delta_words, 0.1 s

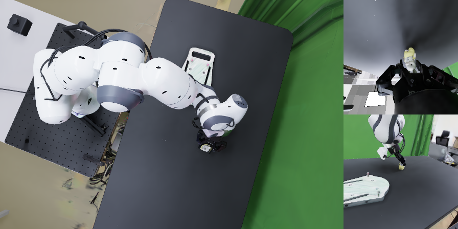R 153 1134 -85, -27 78 -56, 90 0 -44, 50. Camera 1187, 0 100 7, 100 0 0

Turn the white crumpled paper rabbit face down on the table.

R left 1 up 4 near 2 tipaway 0 open 38
